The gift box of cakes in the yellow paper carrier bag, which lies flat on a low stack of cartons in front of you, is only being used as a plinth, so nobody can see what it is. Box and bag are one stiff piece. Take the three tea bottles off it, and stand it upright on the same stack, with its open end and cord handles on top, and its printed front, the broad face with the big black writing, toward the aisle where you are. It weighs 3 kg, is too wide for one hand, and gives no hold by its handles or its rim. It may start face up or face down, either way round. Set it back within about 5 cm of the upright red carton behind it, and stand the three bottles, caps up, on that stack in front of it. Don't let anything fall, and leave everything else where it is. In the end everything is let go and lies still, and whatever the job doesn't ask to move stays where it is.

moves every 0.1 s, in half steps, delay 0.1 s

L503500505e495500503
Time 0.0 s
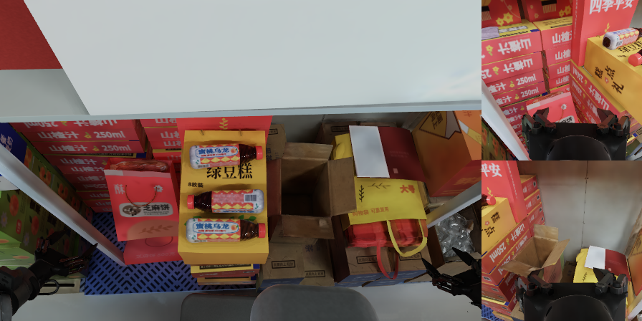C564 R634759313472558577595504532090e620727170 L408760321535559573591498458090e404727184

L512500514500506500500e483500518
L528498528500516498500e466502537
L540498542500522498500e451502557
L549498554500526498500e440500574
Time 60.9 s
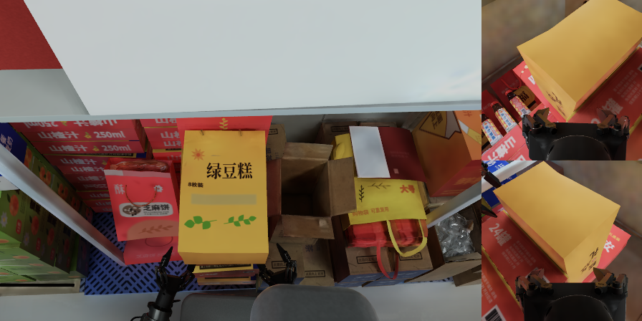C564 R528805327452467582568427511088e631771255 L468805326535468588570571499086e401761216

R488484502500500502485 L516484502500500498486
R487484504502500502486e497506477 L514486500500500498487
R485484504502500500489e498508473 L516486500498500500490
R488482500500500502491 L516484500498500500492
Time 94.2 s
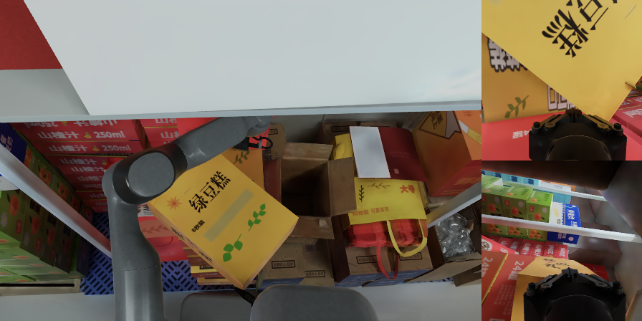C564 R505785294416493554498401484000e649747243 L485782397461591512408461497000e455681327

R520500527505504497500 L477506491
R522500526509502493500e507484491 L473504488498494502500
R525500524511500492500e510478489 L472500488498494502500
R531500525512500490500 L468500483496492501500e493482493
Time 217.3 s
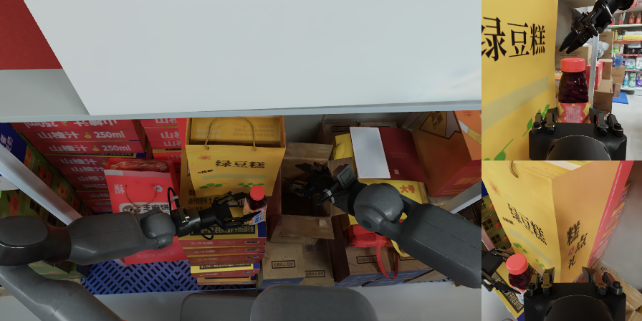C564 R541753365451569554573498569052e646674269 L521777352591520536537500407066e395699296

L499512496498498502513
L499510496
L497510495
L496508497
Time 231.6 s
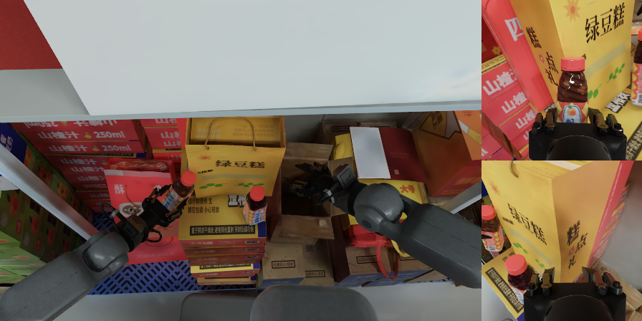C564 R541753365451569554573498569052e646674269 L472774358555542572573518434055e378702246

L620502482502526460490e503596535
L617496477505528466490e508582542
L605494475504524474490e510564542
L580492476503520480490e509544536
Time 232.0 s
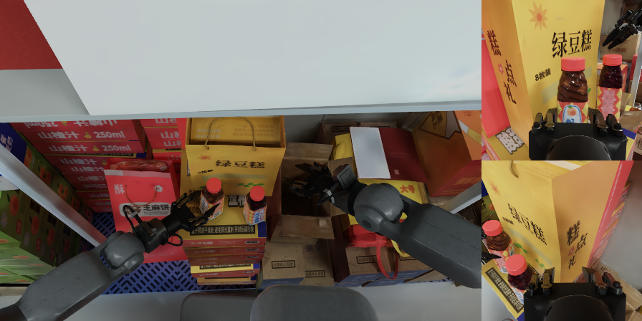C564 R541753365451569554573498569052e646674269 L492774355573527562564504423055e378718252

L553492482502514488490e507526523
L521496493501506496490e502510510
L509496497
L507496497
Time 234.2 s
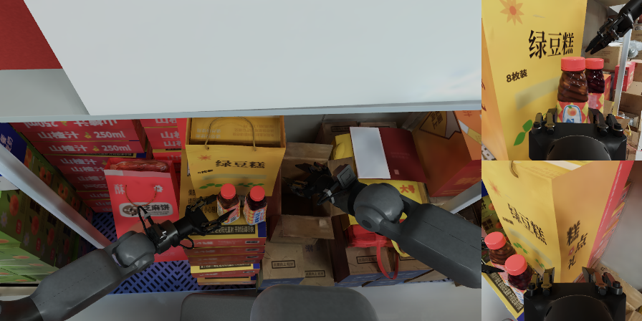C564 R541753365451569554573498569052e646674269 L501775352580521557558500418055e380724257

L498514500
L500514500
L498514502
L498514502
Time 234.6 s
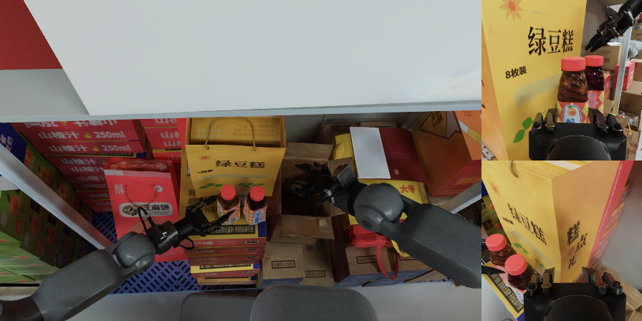C564 R541753365451569554573498569052e646674269 L501777352580521557558500418055e380725257

L498510502500500500535
L500506500500500500535
L498506500498500500530
L496512499498500502512
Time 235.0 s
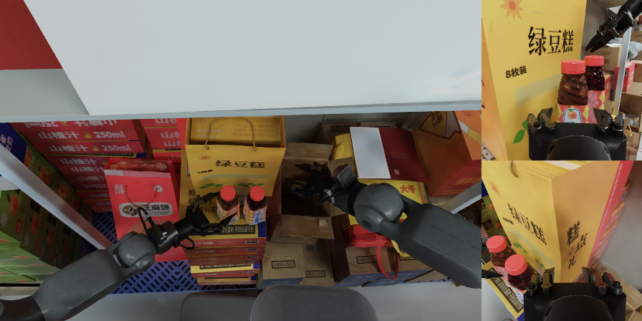C564 R541753365451569554573498569052e646674269 L501777352580520556558500418087e380725257

L496512499
L498510500
L498508498
L498506500
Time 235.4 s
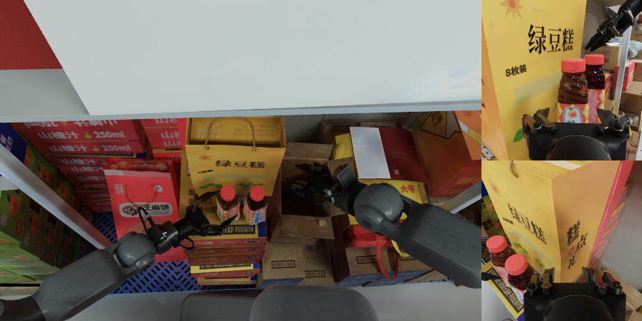C564 R541753365451569554573498569052e646674269 L501778352580520556557501418088e380725257

L498504500
hold
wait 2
L487498492e496486489
L454494471e487448466
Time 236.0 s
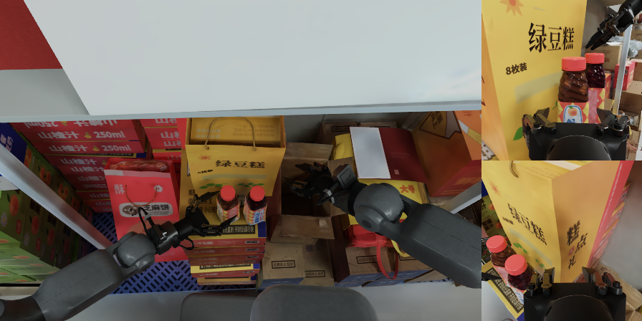C564 R541753365451569554573498569052e646674269 L501778352580521556558500418088e380723256

L417482445498500498500e483400439
L398472428e487366423
L400460426e502360421
L419460433502500502500e511374437
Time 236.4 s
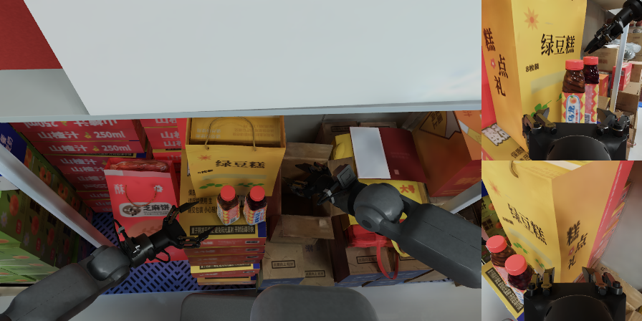C564 R541753365451569554573498569052e646674269 L482773339580520556558499418088e378704244

L450470456e514416462
L483486481e507464483
L499496494
L503498496
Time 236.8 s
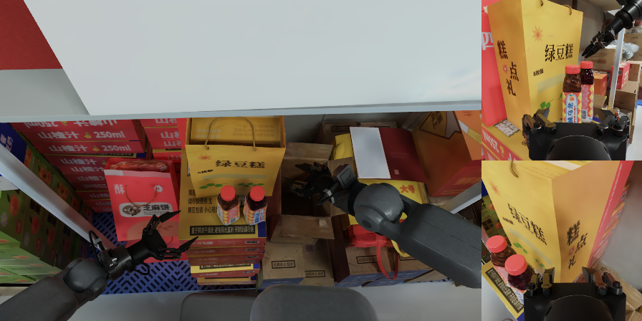C564 R541753365451569554573498569052e646674269 L475769334580521557558500418088e379691238

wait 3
L494498515502496502500e500504500
L471498560503484505500e495518503
L437494622507470505500e492540511
L403480674509456507500e491558519
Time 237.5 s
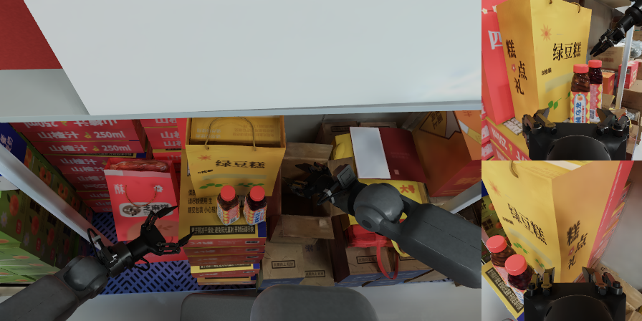C564 R541753365451569554573498569052e646674269 L471770341575522563564502423088e379693239

L372462709511444508500e492568527
L347436724513436506500e494576540
L327418723514432502500e498576554
L318400705510430499500e504572567
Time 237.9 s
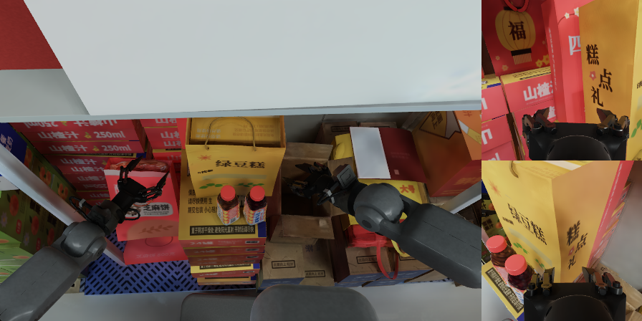C564 R541753365451569554573498569052e646674269 L444762382542520588589509455088e378706245

L320390677507430495500e509562574
L333380645505436491500e514552579
L354388612503444490500e518540580
L379398581499452490500e519528574
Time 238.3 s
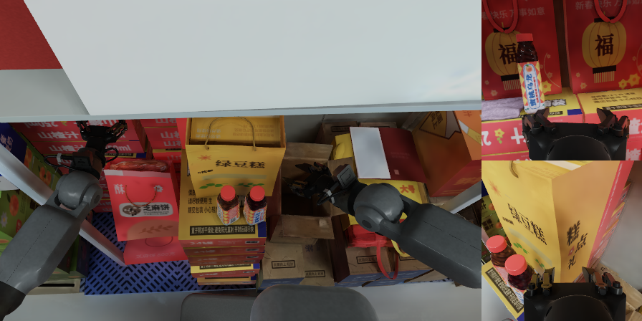C564 R541753365451569554573498569052e646674269 L410743415497518598600506501088e379718259

L409416557498462490500e519518565
L436434537499474492500e517508551
L463460521501484494500e510504530
L484482510500494498500e504500513
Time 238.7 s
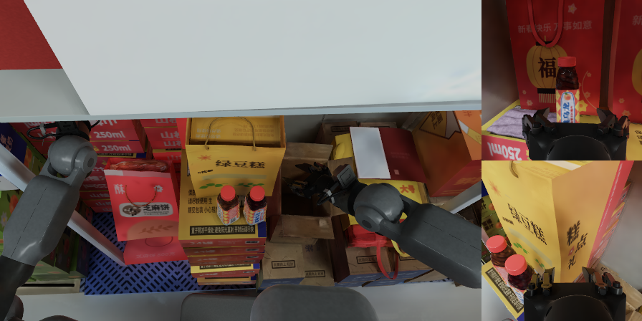C564 R541753365451569554573498569052e646674269 L393729425474520594596500526088e383722271

L497492504
L500496502
hold
hold
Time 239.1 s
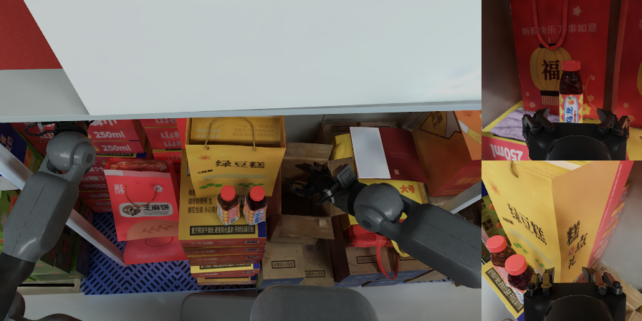C564 R541753365451569554573498569052e646674269 L392728425474521594596500526088e383722272

hold
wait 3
L493504521e508506517
L474512565e523514552
L461524595e537520576
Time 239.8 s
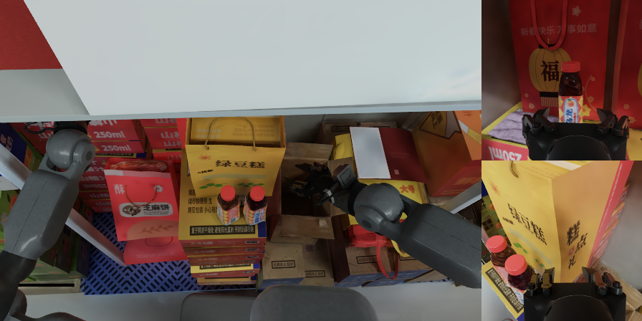C564 R541753365451569554573498569052e646674269 L392728429475520595597501526088e384723275

L462526579e533514566
L473516534e516506531
L485502506
L494498499
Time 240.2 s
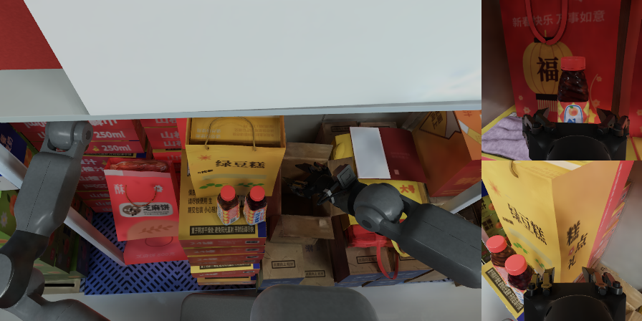C564 R541753365451569554573498569052e646674269 L387732441474521594597500526088e389725285

L498500500
hold
L498498500500498500460
L498500500500498500460
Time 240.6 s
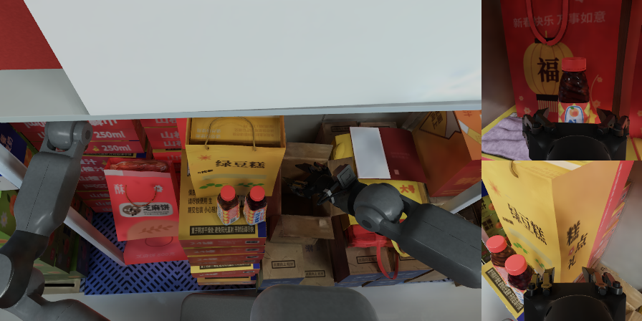C564 R541753365451569554573498569052e646674269 L387732441474521594596500527084e389725285

L500500500500500500460
L500500500500500500460
L500502500500500500460
L500502500500500500460
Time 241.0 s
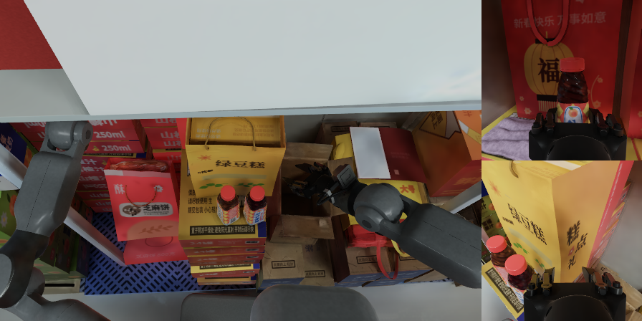C564 R541753365451569554573498569052e646674269 L387732441474521594596500527054e389725285

L498502500500500500460
L498492500
L500480500
L500470500
L498458500
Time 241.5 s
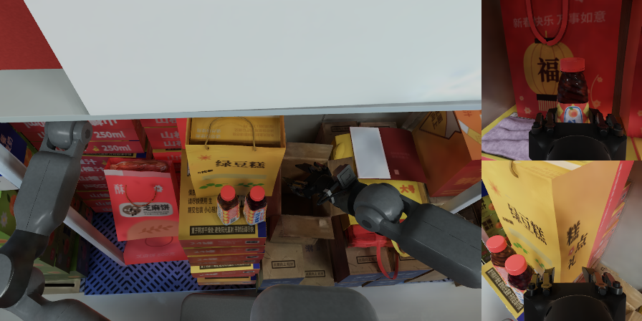C564 R541753365451569554573498569052e646674269 L387732441474522594596501526054e389725285

L498448502
L498452502
L500466502
L500476502
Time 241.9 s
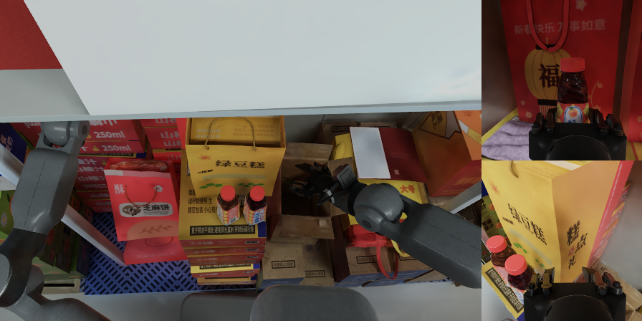C564 R541753365451569554573498569052e646674269 L387727441474522594596501527054e389724285

L500478502
L502478502
L502478502
L502478502
L500482502
L500490500
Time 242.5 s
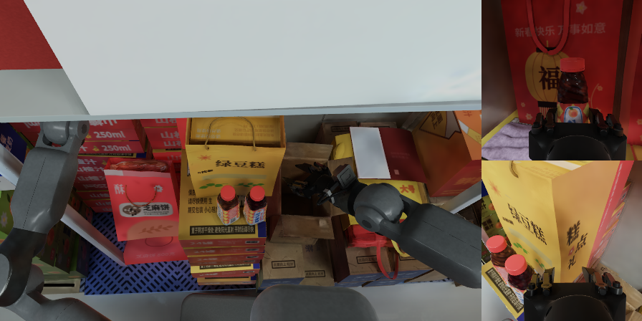C564 R541753365451569554573498569052e646674269 L386725441474521594596501527054e389723286

L502494500
L502498500
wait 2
L505498495502504502490e495498491
L521492481505514509490e482494469
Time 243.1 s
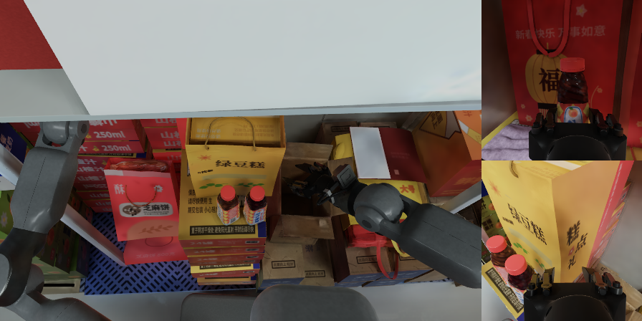C564 R541753365451569554573498569052e646674269 L387724441474520594596500526054e388723284

L547498456510528518490e467488436
L580512427511540524490e458478405
L621534395506554527490e457468384
L658556362502564531490e461456371
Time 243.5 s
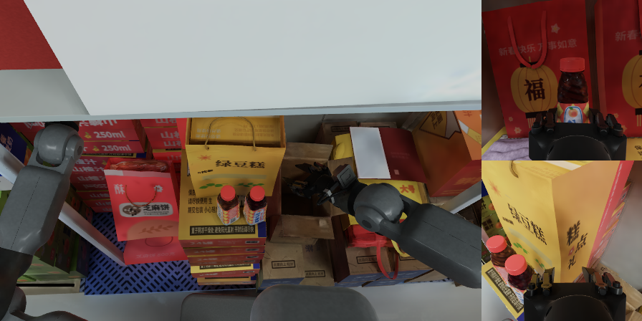C564 R541753365451569554573498569052e646674269 L402723428499509600599515499054e382718268

L679578329496570530490e471446366
L690596300490572525490e483438370
L677596288487568520490e496436380
L653580298486558514490e505438400
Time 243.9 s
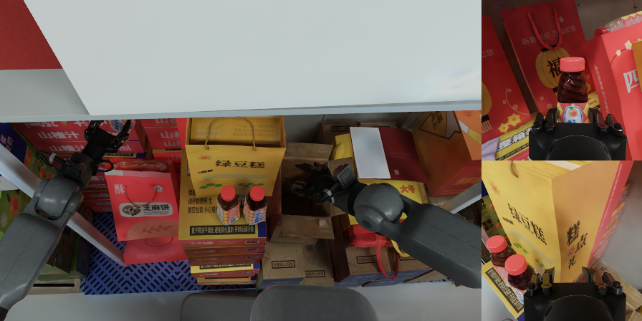C564 R541753365451569554573498569052e646674269 L438738390545517588582532452054e378708244

L616562333486546510490e509448427
L571538391491528505490e507468455
L525522455494508501490e503486480
L501510490
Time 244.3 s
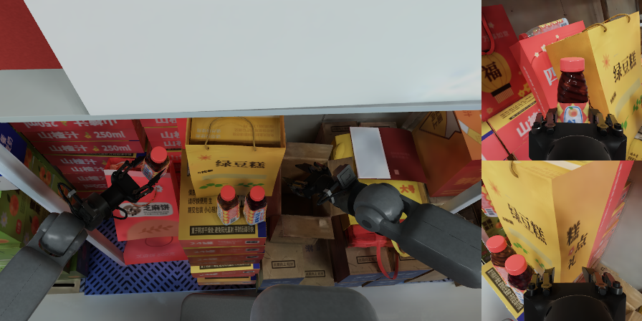C564 R541753365451569554573498569052e646674269 L454745368562524575568532434054e378701232

L496508499
L494508499
L494508499
L494508499
L496506499
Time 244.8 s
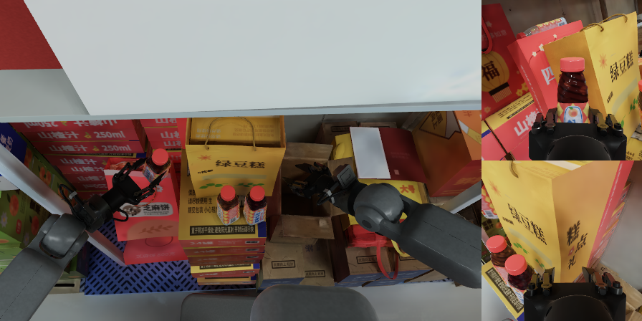C564 R541753365451569554573498569052e646674269 L454746367562524575568532434054e379700232

L498504500
hold
hold
L536538487493508493490e497510522
L615616448478522472490e492534568
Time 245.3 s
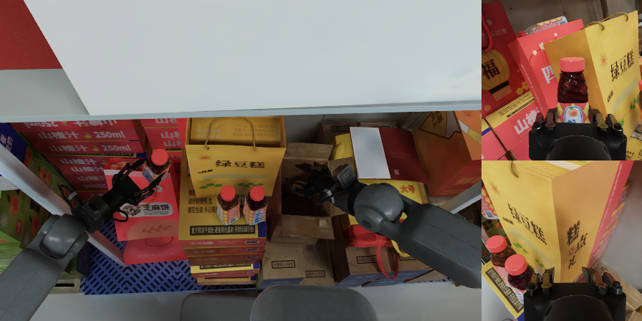C564 R541753365451569554573498569052e646674269 L455747367562524574568531433054e378701234

L678670403462532456490e491560600
L655648400463528462490e498560583
L570566448482512483490e500530538
L514512490
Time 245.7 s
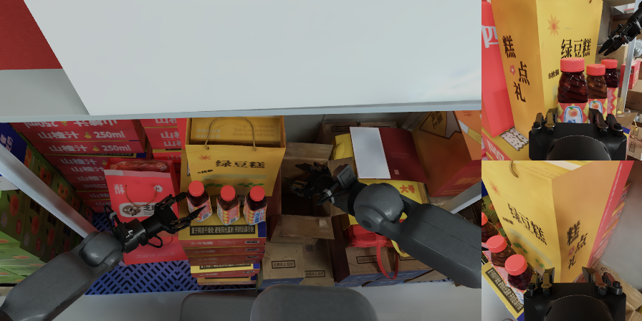C564 R541753365451569554573498569052e646674269 L481773352579521558559501419054e377709247

L502496502
L504496499
L504496499
L504496499
L504496499
L504496499
hold
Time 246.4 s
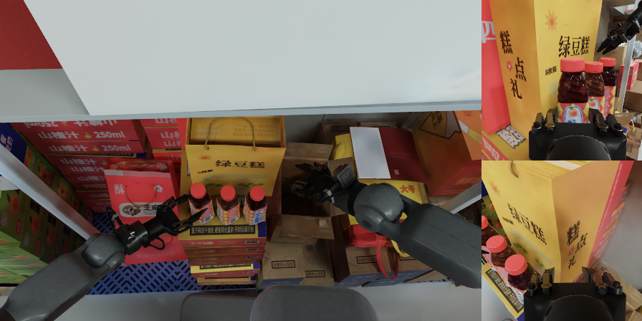C564 R541753365451569554573498569052e646674269 L482774351579521558559500419054e377710247

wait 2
L500504500
L500508500
L500512500
L498516500
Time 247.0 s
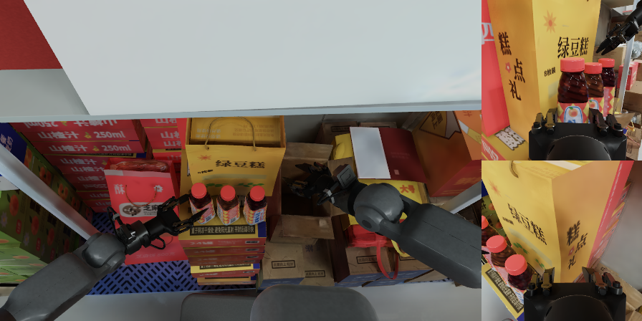C564 R541753365451569554573498569052e646674269 L482773351579521558559501419054e377710248

L496516499
L496514499
L498512500
L498512500
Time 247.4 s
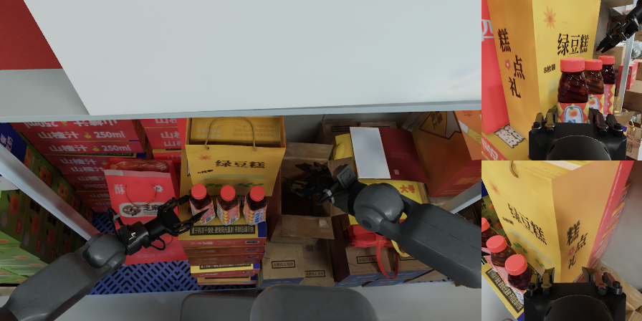C564 R541753365451569554573498569052e646674269 L482775351579521558559500419054e377711249

L498514500
L496516499
L498514500
L498514500
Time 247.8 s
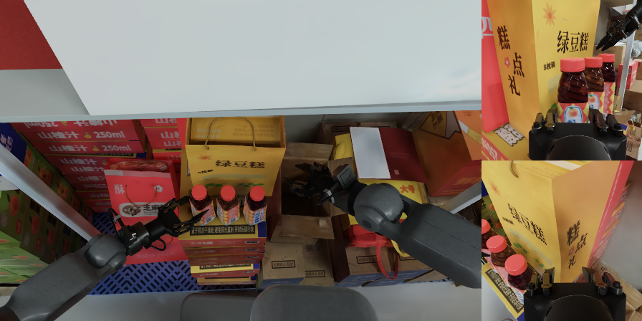C564 R541753365451569554573498569052e646674269 L482777351579521558559501419054e377711249

L498514500
L496512499500500500536
L496508499500500500536
L498508498498500500531
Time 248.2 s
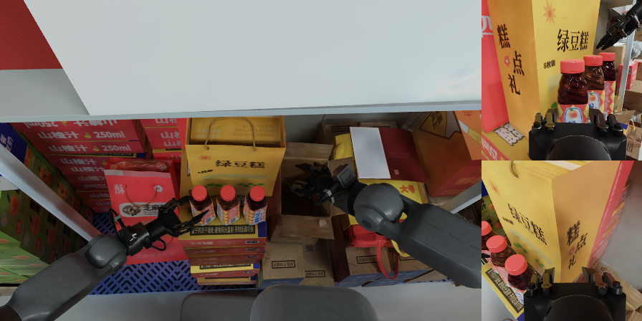C564 R541753365451569554573498569052e646674269 L483777352579519558559501419076e378712250

L496514497496498501513
L496514499
L496510497
L498508498
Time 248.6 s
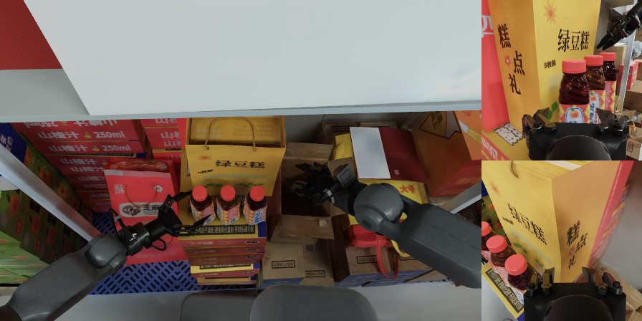C564 R541753365451569554573498569052e646674269 L482777352579520558559501419089e378712250

L498506498
hold
hold
hold
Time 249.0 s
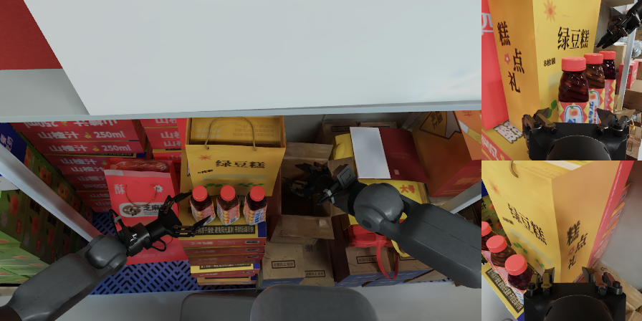C564 R541753365451569554573498569052e646674269 L482778351579521558559500419089e378711249

hold
L483496489e498488486
L443486463e497456449
L399472432498500500500e503420411
L379460417e514400393
L395456418e523406402
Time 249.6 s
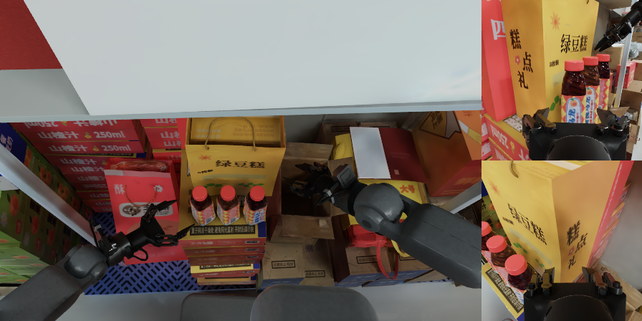C564 R541753365451569554573498569052e646674269 L468774342579521557559499419089e378702238

L434468440502500502500e520438434
L476486474e510474473
L497496493
L502496498
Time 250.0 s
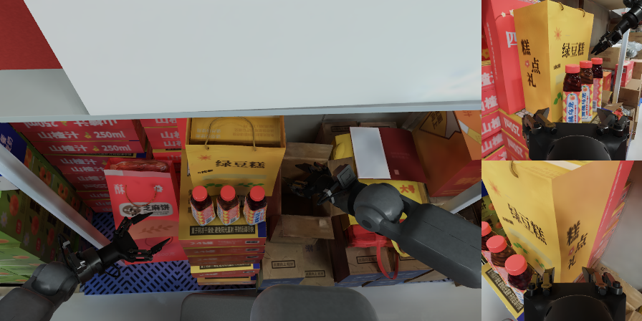C564 R541753365451569554573498569052e646674269 L456769333579522558559500420089e381690226

L502496498
hold
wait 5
R509494497500500500512
R517486492500500500512
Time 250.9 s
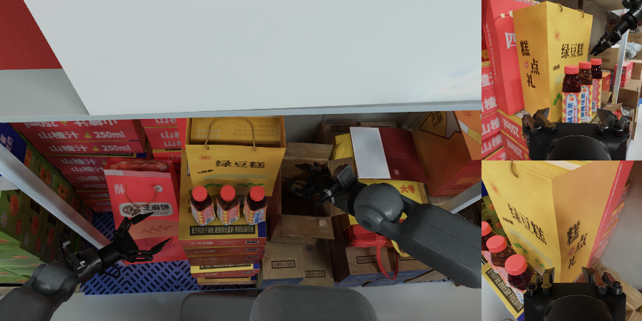C564 R542753365451569554572498569054e647674267 L457769332579521558559500419089e381690226

R522480491500500500509
R522480489e505486466
R513486494e496476475
R515486494500500498513
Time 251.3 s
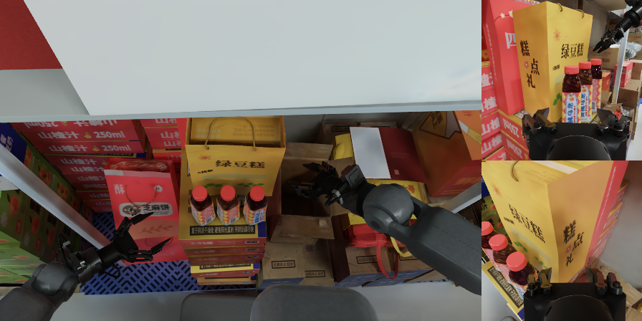C564 R546750364451569554573498569063e649675262 L457769332579521558559500419089e381690226

R518484490500500498513
R522480489502500500510
R522480489e504488462
R515486494e492470473
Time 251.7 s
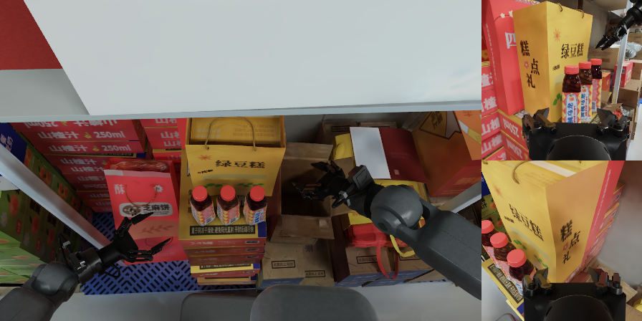C564 R549747362451569553572498569075e649674258 L457769332579521558559500419089e381690226

R517486494500502498513
R520484491500500498513
R520480489500500500510
R522478489e493476463
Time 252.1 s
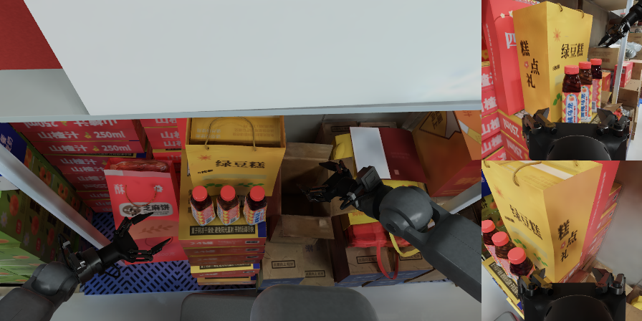C564 R553744360452570553573497569088e649671252 L457769332579521558559500419089e381690226

R513484494e482456471
R510494498
R504500499
hold
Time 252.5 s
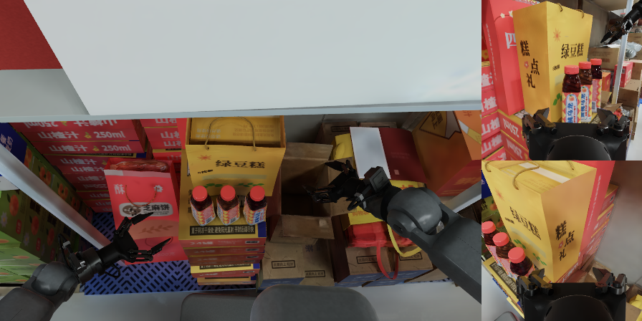C564 R555742359452569554573497568088e648668249 L457769332579521558559500419089e381690226

hold
hold
hold
hold
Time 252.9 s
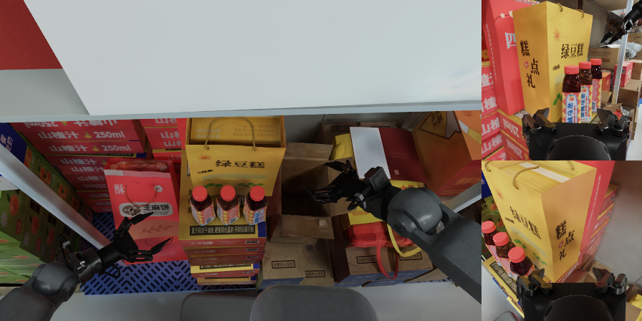C564 R555742359452569554573497568088e648668249 L457769332579521558559500419089e381690226

hold
hold
hold
hold
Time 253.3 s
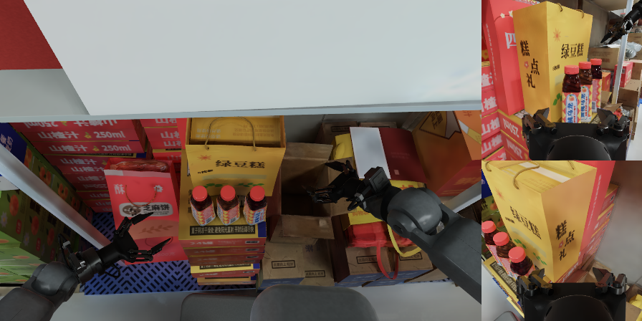C564 R555742359452569554573497569088e648667249 L457769332579521558559500419089e381690226

hold
hold
hold
hold
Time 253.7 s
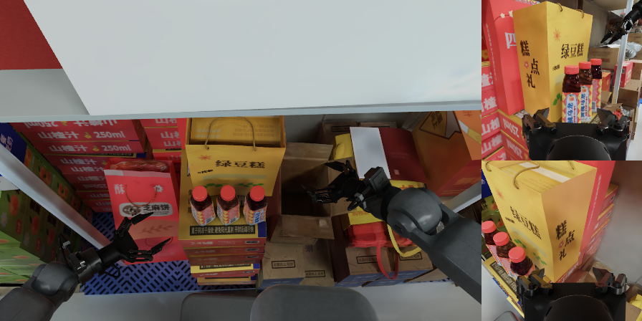C564 R555742359452569554573497569088e648667249 L457769332579521558559500419089e381690226

done
